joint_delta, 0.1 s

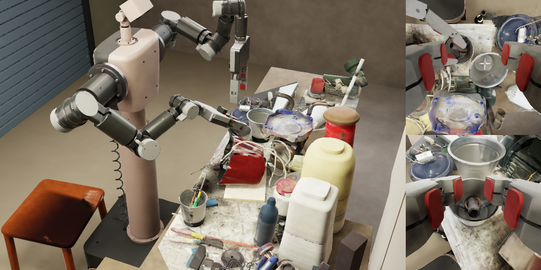R joints -52 110 39 -71 17 55 1, 414 230 128, 45 68 -57, 83 -55 0, 43. L joints -165 -108 123 -76 -44 144 119, 390 278 254, -1 6 -100, 6 100 6, 100. Camera 883 -1532 1310, -29 77 -56, 94 35 0

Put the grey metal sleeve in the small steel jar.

R507497504475506522506508 L500500500500500500500499
